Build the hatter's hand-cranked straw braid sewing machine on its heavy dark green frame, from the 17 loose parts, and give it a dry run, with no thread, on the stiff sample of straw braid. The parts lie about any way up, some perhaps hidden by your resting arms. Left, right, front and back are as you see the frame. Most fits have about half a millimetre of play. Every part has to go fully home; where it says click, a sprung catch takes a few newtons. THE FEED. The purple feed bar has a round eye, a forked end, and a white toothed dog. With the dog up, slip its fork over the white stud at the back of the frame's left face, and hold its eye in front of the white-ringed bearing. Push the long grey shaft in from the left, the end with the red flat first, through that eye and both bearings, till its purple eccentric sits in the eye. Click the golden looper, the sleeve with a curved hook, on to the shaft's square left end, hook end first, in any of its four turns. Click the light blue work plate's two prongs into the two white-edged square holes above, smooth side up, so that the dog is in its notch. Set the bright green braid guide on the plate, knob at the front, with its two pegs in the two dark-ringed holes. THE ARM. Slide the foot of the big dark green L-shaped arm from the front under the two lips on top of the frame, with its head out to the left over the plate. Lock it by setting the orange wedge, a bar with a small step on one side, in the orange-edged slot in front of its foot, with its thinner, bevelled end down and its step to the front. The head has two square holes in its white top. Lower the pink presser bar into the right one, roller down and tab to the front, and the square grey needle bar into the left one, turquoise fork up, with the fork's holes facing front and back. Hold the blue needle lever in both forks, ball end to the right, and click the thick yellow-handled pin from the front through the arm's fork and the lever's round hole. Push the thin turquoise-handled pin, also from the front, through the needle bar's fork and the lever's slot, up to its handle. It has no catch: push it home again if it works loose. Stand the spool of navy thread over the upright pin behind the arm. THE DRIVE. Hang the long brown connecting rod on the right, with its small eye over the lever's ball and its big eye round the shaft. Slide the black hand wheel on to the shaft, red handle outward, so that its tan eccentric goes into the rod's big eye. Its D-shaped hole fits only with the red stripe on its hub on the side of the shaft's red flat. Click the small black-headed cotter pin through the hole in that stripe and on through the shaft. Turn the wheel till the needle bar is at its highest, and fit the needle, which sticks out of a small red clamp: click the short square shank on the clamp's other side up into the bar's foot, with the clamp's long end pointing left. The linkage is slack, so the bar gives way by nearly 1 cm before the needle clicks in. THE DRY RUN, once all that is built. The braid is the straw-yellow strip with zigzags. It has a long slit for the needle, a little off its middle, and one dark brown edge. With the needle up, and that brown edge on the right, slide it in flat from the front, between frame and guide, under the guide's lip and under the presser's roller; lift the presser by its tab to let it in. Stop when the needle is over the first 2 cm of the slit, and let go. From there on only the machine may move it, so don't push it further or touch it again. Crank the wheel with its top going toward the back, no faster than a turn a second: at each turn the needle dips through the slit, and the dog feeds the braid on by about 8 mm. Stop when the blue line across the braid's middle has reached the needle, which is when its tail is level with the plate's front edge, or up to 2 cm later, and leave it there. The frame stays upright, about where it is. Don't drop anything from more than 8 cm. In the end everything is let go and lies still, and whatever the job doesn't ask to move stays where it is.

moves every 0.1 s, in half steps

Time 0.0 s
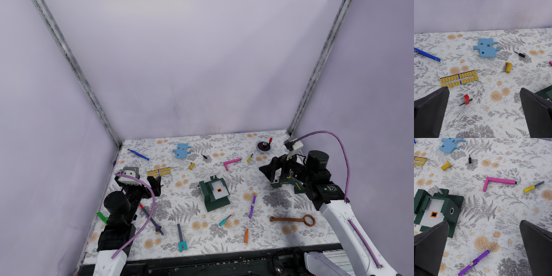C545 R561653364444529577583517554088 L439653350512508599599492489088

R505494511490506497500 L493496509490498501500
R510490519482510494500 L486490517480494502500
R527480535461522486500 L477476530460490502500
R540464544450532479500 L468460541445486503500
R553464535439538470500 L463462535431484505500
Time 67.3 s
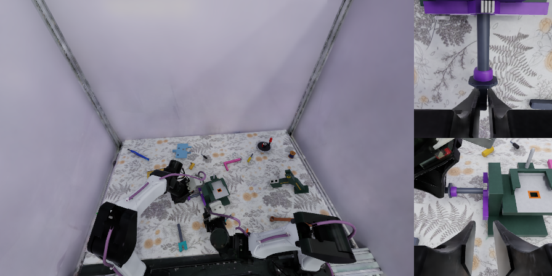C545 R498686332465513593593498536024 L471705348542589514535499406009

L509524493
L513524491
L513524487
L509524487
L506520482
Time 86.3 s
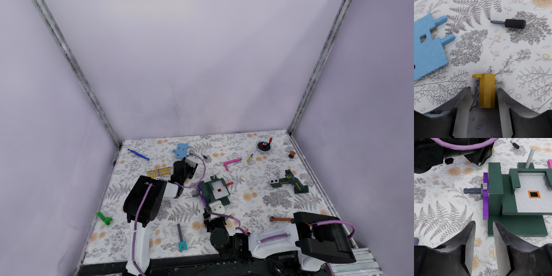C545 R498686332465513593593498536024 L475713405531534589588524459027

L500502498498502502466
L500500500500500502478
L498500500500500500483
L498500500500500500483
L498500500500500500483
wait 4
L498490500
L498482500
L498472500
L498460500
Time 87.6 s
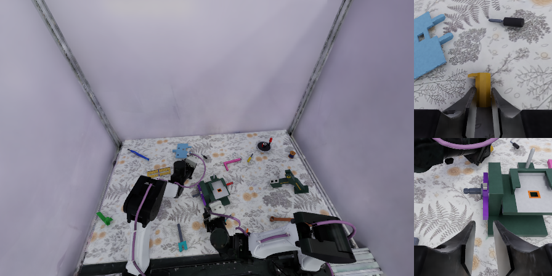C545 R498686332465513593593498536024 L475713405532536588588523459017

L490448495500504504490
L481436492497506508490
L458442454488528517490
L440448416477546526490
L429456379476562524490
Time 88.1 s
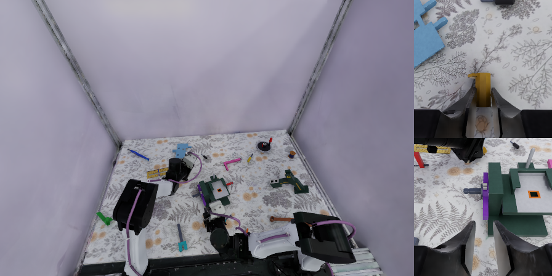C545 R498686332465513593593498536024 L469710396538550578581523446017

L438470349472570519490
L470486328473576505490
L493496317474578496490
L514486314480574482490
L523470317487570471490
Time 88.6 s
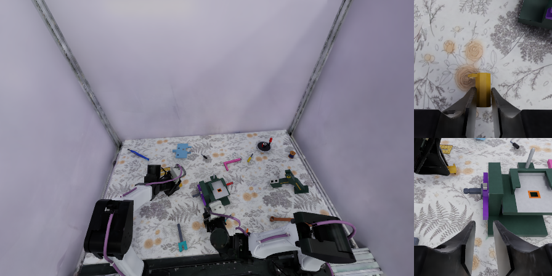C545 R498686332465513593593498536024 L461708366560564548555510417017

L545458348495558465490
L560454373499550464490
L564462422503536470490
L556472461504522478490
L542478484507514487490
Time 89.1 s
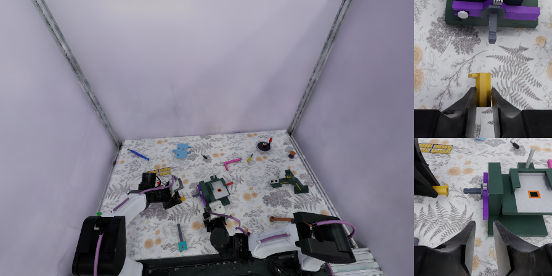C545 R498686332465513593593498536024 L468704349577556530537498407017

L529482493507510491490
L516482500509506491490
L512482501509504491490
L512482503509504491490
L512482503509504493490
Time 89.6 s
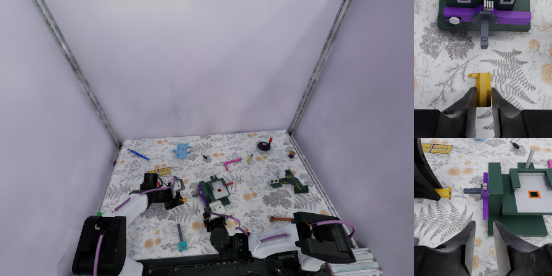C545 R498686332465513593593498536024 L469704348579555528535497406017

L510484503509504493490
L508486503509502495490
L504490502506502497490
L502494502
hold
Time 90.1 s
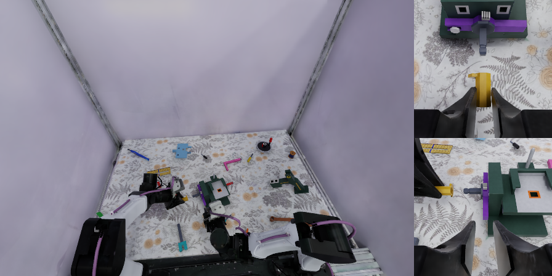C545 R498686332465513593593498536024 L471702348581551529534500406017

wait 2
L508502505502500502490
L514502505506500505490
L517504508506500505490
L513506509505498507490
L509508511505496507490
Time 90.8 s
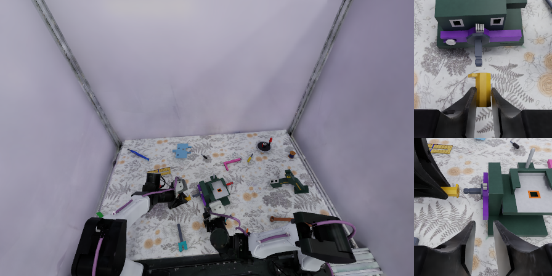C545 R498686332465513593593498536024 L474701348582550528531503405017

L507510513505494509490
L505512513503494508490
L499512512501494508490
L493512509501492508490
L491512509499494506490
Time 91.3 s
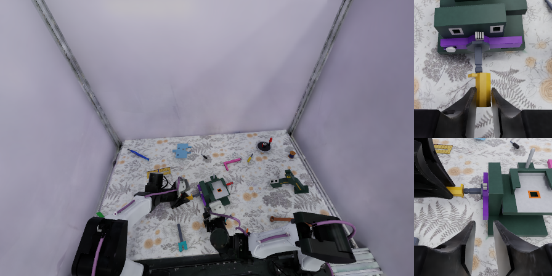C545 R498686332465513593593498536024 L476701349582550529531505405017

L491512507499494506490
L491512507499494506490
L491512507499494506490
L491512505499494506490
L494510503497496506490
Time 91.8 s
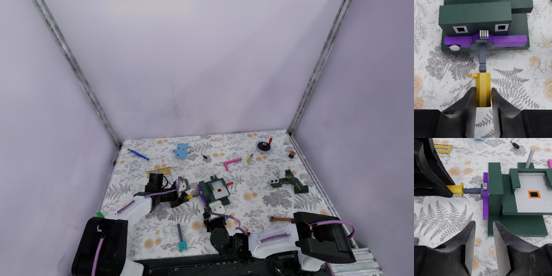C545 R498686332465513593593498536024 L476701350580551531532506406017

L496510500
L498506498
L500506498
L500504496
L502504496
L502502496
hold
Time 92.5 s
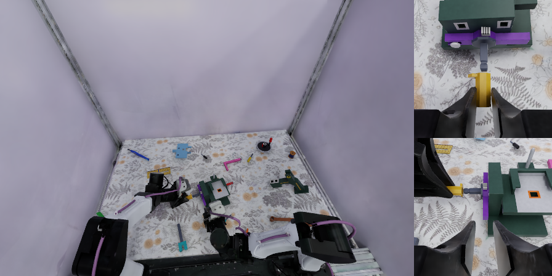C545 R498686332465513593593498536024 L475702350579552531533506406017

hold
hold
hold
hold
hold
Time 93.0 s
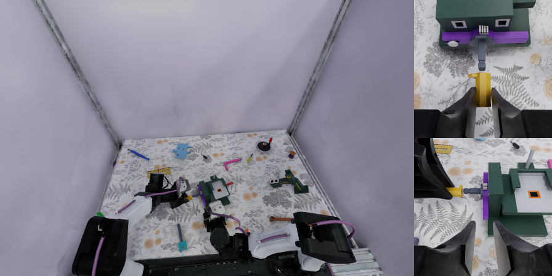C545 R498686332465513593593498536024 L475703349579553531533505406017

hold
L500496504
L501496506
L501496506
L501494506
L501492506
L501492506
L501492506
L501492506
L501492506
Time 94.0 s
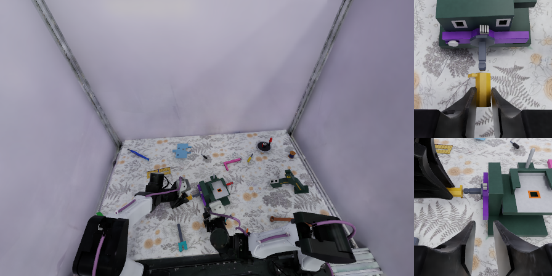C545 R498686332465513593593498536024 L475703350579553531533505406017

L502494504
hold
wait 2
L504500500
L510500503
L514500503
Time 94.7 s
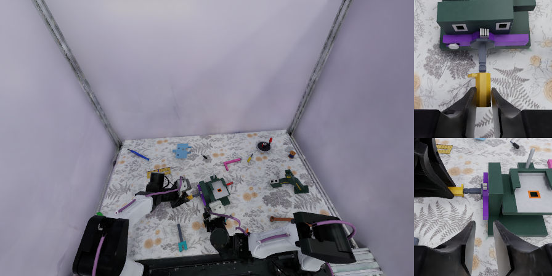C545 R498686332465513593593498536024 L476702350579553530533505406017

L513500507504500500490
L509500509
L507500507
L506500505
L504502504
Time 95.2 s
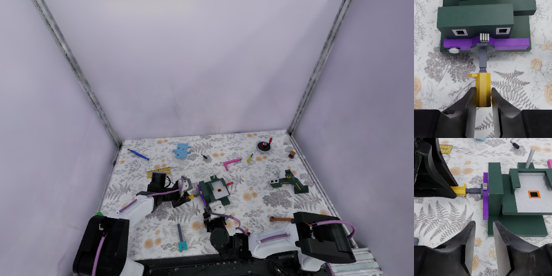C545 R498686332465513593593498536024 L477702350579553531533506406017

L504502502
L504502504
L502502502
hold
hold
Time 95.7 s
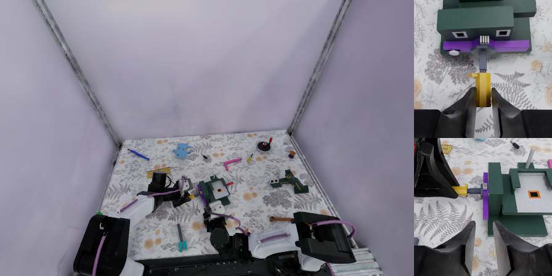C545 R498686332465513593593498536024 L478702351579552531533506406017

hold
L504500502
L510500505
L515498507502500498490
L513498507
L513498507
L515498507
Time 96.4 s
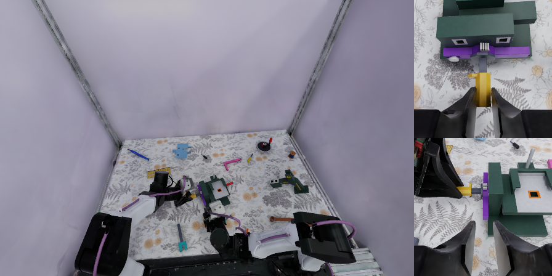C545 R498686332465513593593498536024 L480702352580551531533506406017

L517498508
L519498508
L519498508502500500490
L517498508
L515494507
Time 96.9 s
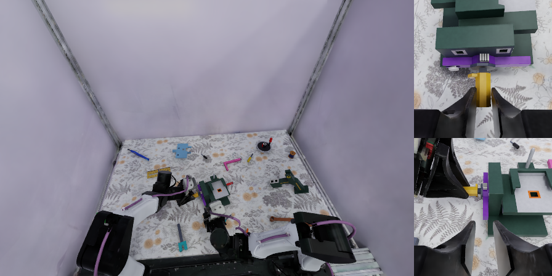C545 R498686332465513593593498536024 L483702353580551532533507406017

L513492507502500498490
L513490509
L513488511504502498490
L515484511506502499490
L515480513508504499490
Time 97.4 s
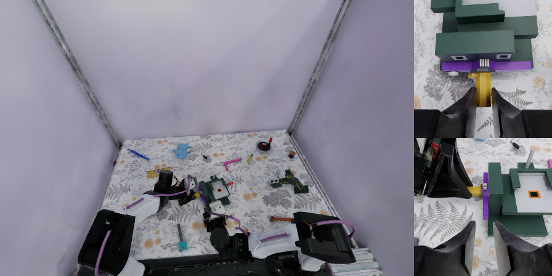C545 R498686332465513593593498536024 L484702353580551532533507406017

L517478516510504497490
L518474518512504497490
L522470520514504497490
L526468523516504496490
L530464523518506496490
L500500500500500500490
hold
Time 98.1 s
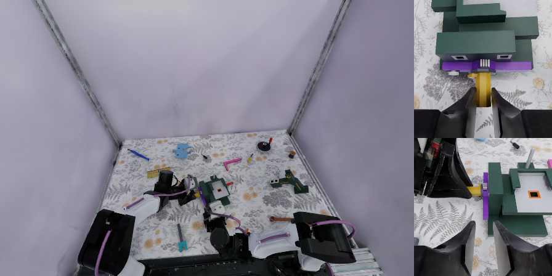C545 R498686332465513593593498536024 L484702353580551532534506406017

hold
hold
L502498500500500500535
L502498500500500500535
L502498500500500500532
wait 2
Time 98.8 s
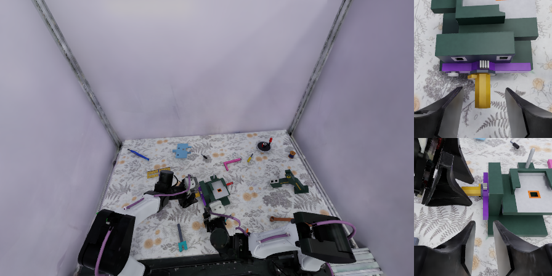C545 R498686332465513593593498536024 L485702353580551532533506406051

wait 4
L488494499
L476490498502500500500
L457478490
L444466481
L419452508503486506536
L406444537503472512536
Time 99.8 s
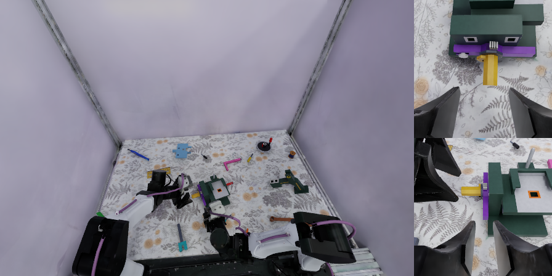C545 R498686332465513593593498536024 L476698354578552536538506408073

L415456594502450518526
L421474635502430522500
L434492662505410515500
L437506681510394505500
L442504691523380486500
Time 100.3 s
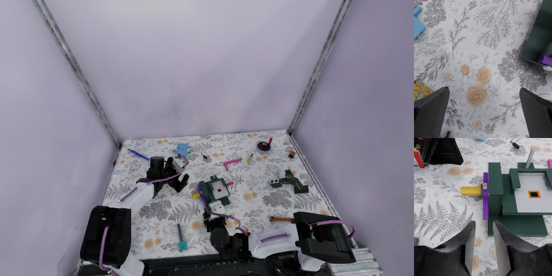C545 R498686332465513593593498536024 L465696378552557564571513431086

L442486703539370472500
L445482702552372457500
L447482694559380447500
L448490662554410457500
L449496632543438470500
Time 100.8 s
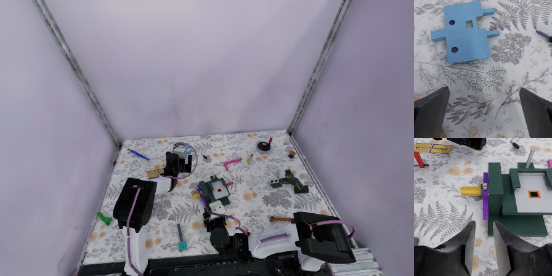C545 R498686332465513593593498536024 L461707409511539591599504487086

L459486593534462481500
L471476568527478489500
L476470542521484494500
L475470528514488497500
L474474520512490499500
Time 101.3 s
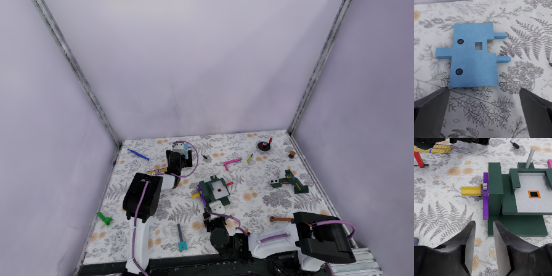C545 R498686332465513593593498536024 L460707418505530595600499495086

L474478516510490499500
L475482514508490499500
L473482511508490499500
L475486512508492501500
L481490508506494501500
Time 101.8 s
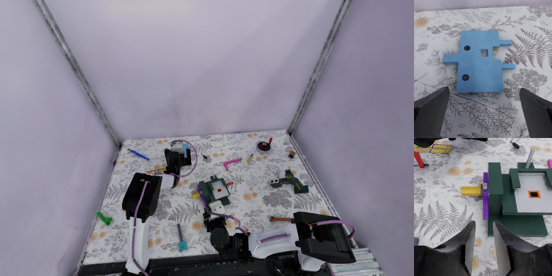C545 R498686332465513593593498536024 L458705419502527596600498498086

L489496505
hold
L504500498
L504502498
L504502498
L504502498
L504502498
L504502498
L504502498
hold
L503516512498500502500
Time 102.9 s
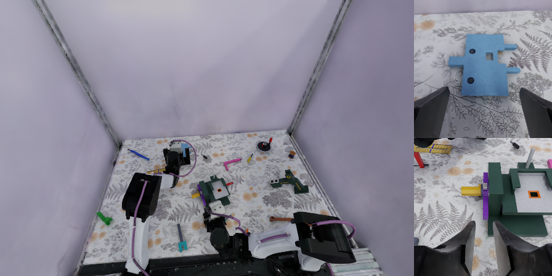C545 R498686332465513593593498536024 L456705420501526597600498500086

L502528524
L502530524498500504500
L500534520
L498528516
L498518520
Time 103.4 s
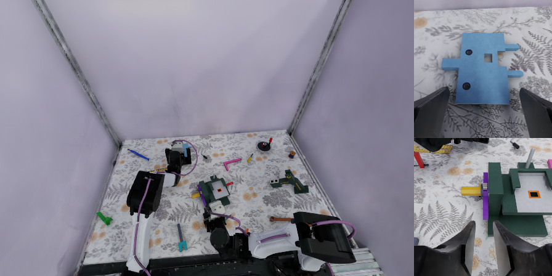C545 R498686332465513593593498536024 L457710425501526596600498500086

L498516518
L499518514
L497514510
L497512510
L495512510
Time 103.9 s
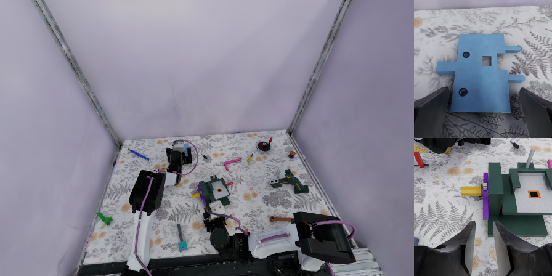C545 R498686332465513593593498536024 L458712427501526597600499500086

L495512512
L495512508
L494512503
L494508501
L494504501
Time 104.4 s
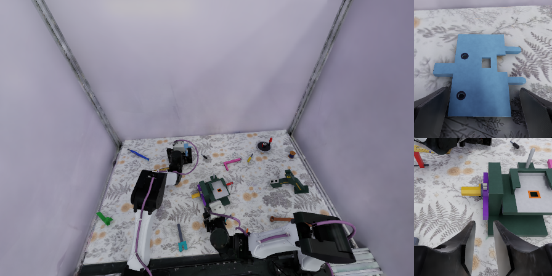C545 R498686332465513593593498536024 L458713428501526597600499500086

L494504501
L494504501
L492506499
L494506499
L494506497
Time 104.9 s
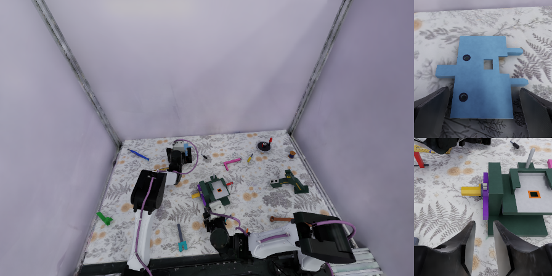C545 R498686332465513593593498536024 L457713429500526597600500500086

L498506498
L500504498
L502504498
L502504498
hold
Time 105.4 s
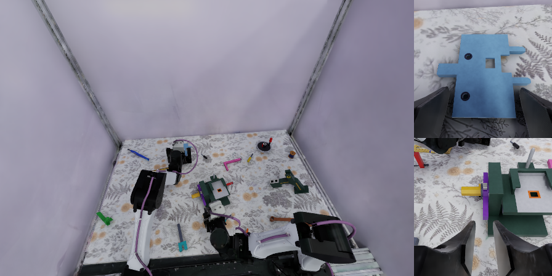C545 R498686332465513593593498536024 L457714429500526596600500500086

hold
hold
L502500500500500500460
L502500500500500500460
L502500500500500500460
L502502498500500500460
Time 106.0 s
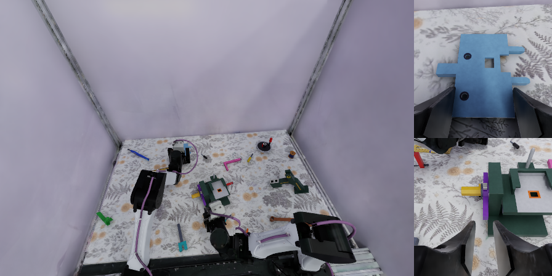C545 R498686332465513593593498536024 L457714429500526596600500500069

L502500500500500500460
L502502500500500500460
L502500500
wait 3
L500492500
L498482500
L498470498
L498458498
L503450506496488498490
L507442515492474495490
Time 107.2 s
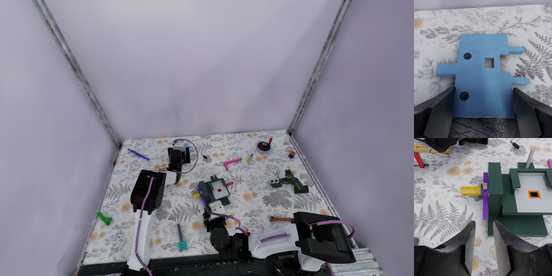C545 R498686332465513593593498536024 L457713429499528596600500501069

L508446523493442491490
L514450523495414489490
L517462508503402492490
L512492481502398498490
L488526457500412504490
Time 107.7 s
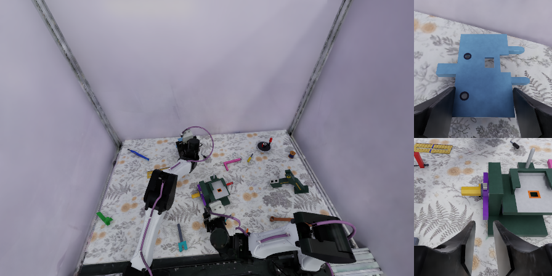C545 R498686332465513593593498536024 L465705435462529588592497540069

L470534453501424508490
L462530460503446506490
L462514474508464505490
L471492485510476501490
L481484492508484501490
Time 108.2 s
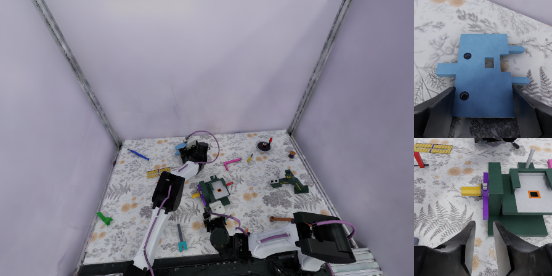C545 R498686332465513593593498536024 L463713430443529577580501560069

L484486494508488501490
L488486495506490501490
L488486495506490499490
L488484497508490499490
L490486497506492499490
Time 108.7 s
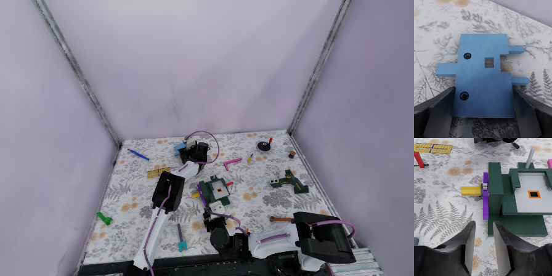C545 R498686332465513593593498536024 L462713430440528575578501562069

L494486497504494500490
L496488500
L498488500
L500490502
L502492502
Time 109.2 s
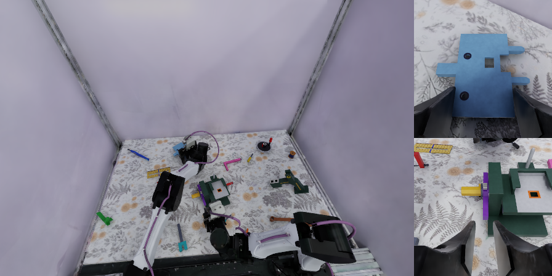C545 R498686332465513593593498536024 L461712430438527574577500564069

L502492502
L502492502
L502492502
L502492502
L502492502
L502492502
L502494502
L502492502
L502494502
L502496500
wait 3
L500502500
L500508500
L500512500
L500516500
L502516500
L500516500
L500516500
L502516500
L502516500
L500516500
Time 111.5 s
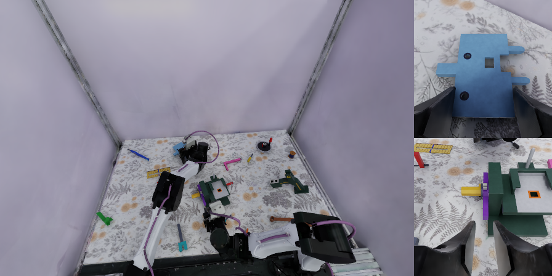C545 R498686332465513593593498536024 L461712430438527574577500564069

L500516500
L500516500
L500518498
L500520496
L498520496
